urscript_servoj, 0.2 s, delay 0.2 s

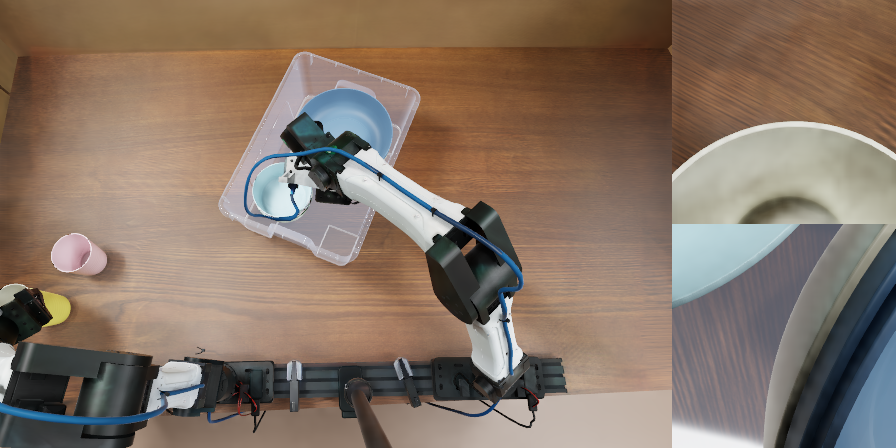R joints 42 122 99 -53 16 -44, 381 19 86, 34 -6 -94, 93 -14 35, 11. L joints 81 89 54 -25 31 44, 139 595 118, 57 35 -74, 51 -86 -1, 76. Camera 28 29 898, 30 0 -95, -2 -100 0
servoj([0.7385, 2.1348, 1.7263, -0.9227, 0.2844, -0.7599]) # right
rq_move(227) # right
servoj([1.4151, 1.5480, 0.9460, -0.4435, 0.5385, 0.7703]) # left
rq_move(58) # left

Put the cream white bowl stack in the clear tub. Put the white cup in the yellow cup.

servoj([0.7402, 2.1635, 1.6790, -0.8682, 0.2738, -0.7555]) # right
rq_move(255) # right
servoj([1.3999, 1.5956, 0.9046, -0.3854, 0.5352, 0.7651]) # left
rq_move(72) # left
